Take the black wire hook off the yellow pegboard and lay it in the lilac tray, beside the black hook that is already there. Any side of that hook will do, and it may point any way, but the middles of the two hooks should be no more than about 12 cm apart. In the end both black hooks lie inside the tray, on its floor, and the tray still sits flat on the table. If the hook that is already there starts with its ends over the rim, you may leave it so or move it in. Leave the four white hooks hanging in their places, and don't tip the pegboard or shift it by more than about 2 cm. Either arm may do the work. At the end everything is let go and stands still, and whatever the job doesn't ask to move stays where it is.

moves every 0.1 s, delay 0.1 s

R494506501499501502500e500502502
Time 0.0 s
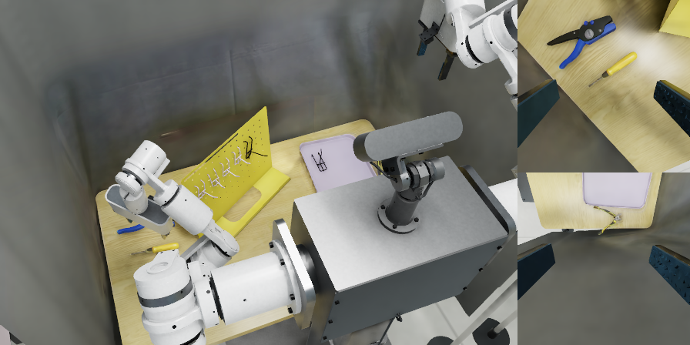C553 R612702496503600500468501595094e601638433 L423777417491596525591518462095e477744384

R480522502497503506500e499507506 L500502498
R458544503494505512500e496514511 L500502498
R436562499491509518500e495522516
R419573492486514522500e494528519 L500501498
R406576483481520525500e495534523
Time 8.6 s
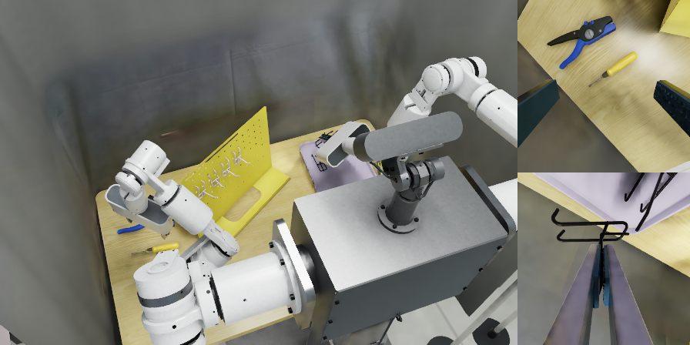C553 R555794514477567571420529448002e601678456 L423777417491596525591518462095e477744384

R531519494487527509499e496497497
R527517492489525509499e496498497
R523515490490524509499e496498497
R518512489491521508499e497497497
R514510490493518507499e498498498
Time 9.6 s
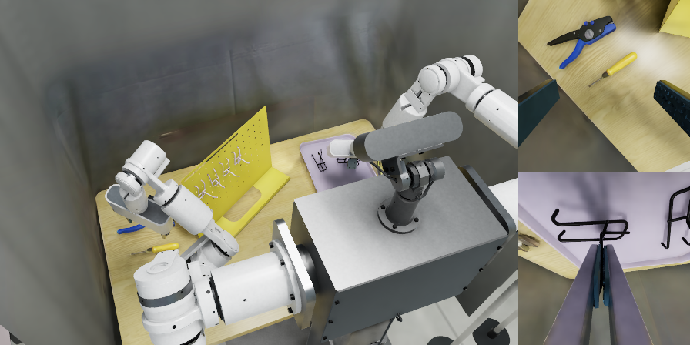C553 R572805507502582557400500503002e598676454 L423777417491596525591518462095e477744384

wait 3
R500501500
R500502500
R499502500e513507511
R500503499e517509514
R502504500
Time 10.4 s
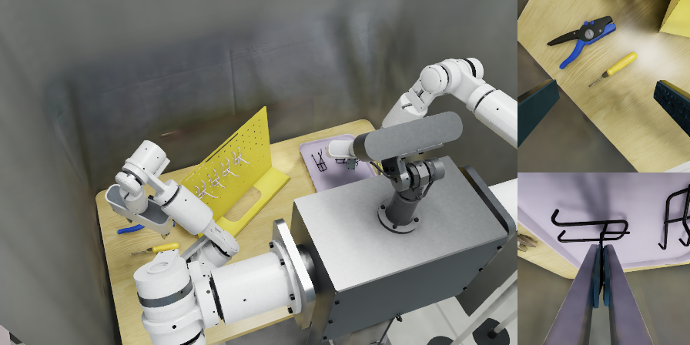C553 R572806507501582557400500503002e600678456 L423777417491596525591518462095e477744384

R501503500
R500502500e511507508
R500503500e513509510
R502504500
R500503500
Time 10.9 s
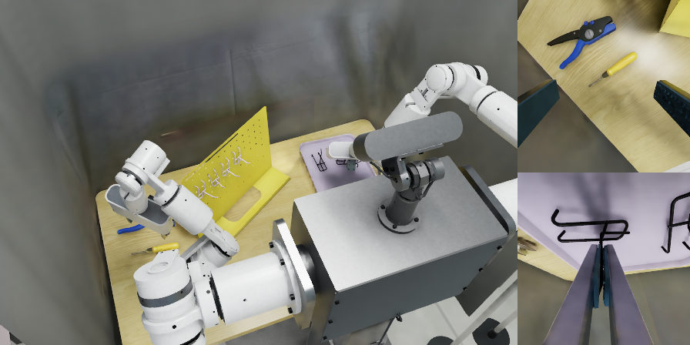C553 R572807506502582557400500503002e605681459 L423777417491596525591518462095e477744384

R500502500
R500502500e509507506
R500503500e510508507
R501504500
R500500500
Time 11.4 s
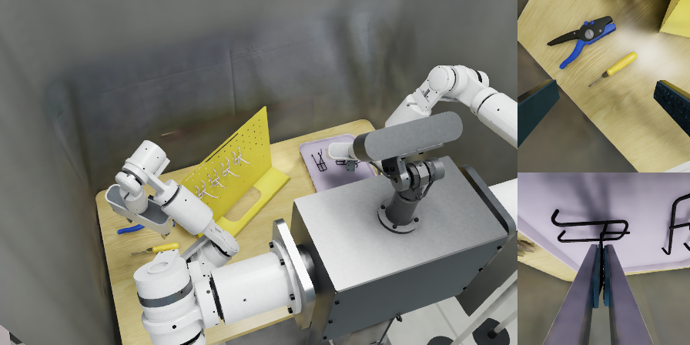C553 R572808507501582558400500503002e607684461 L423777417491596525591518462095e477744384

R500500500
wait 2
R500500500500500500540
R500500500500500500540
R500500500500500500540
R500500500500500500527
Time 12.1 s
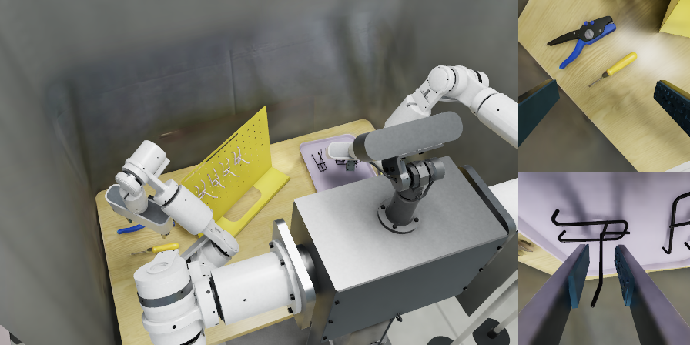C553 R572808507501582558400500503037e607684461 L423777417491596525591518462095e477744384

R500500500500500500514
hold
hold
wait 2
R500495499
R500491497
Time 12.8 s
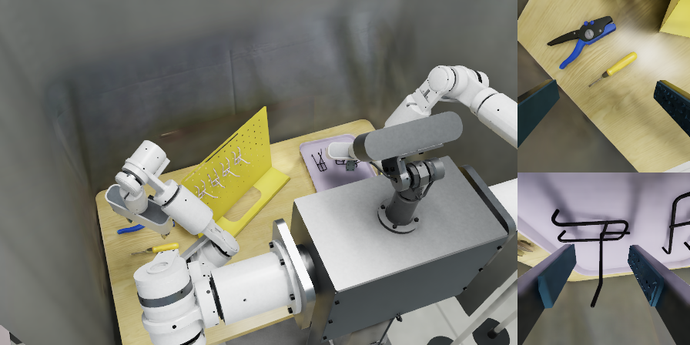C553 R572808507502582557400500503051e607682461 L423777417491596525591518462095e477744384

R500479493
R499467490
R499457489
R499454486e510462497
R499473494e508481500
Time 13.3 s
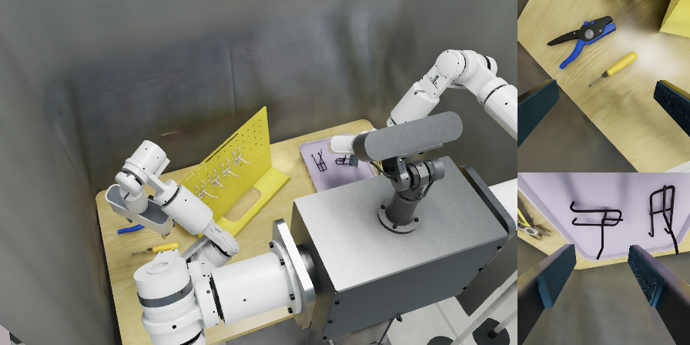C553 R572793501501582557400500503051e608671460 L423777417491596525591518462095e477744384

R500492500
hold
hold
hold
hold
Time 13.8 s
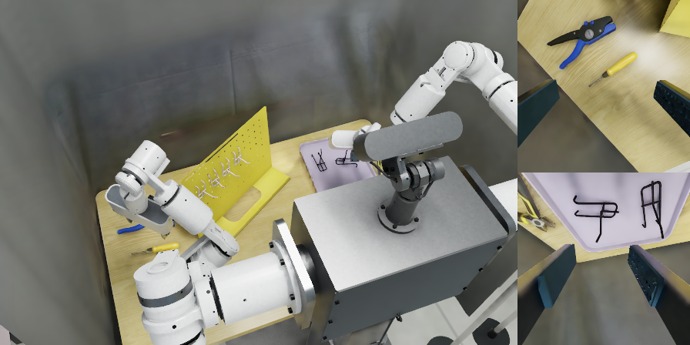C553 R571788500501582557400500503051e610666460 L423777417491596525591518462095e477744384

hold
hold
hold
hold
hold
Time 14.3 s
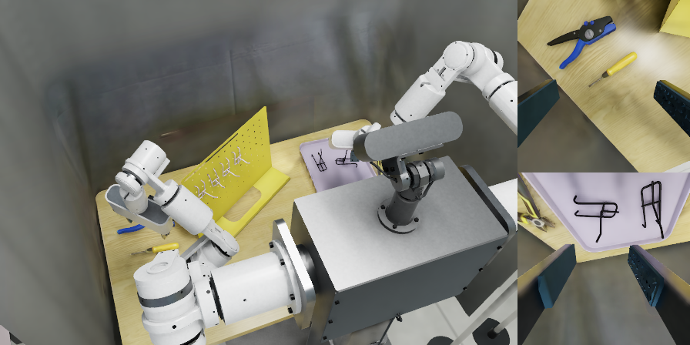C553 R571788500501582557400500503051e610666460 L423777417491596525591518462095e477744384

hold
hold
hold
hold
hold
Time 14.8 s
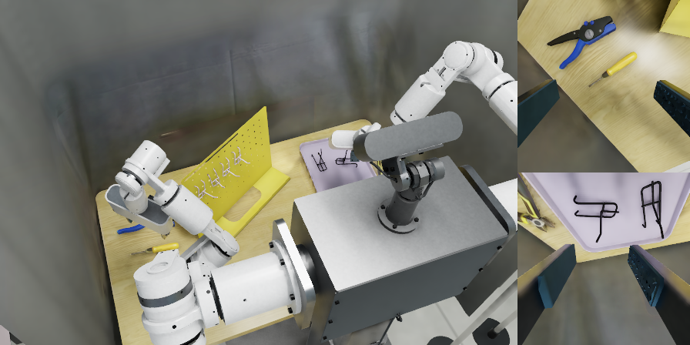C553 R571788500501582557400500503051e610666460 L423777417491596525591518462095e477744384

done
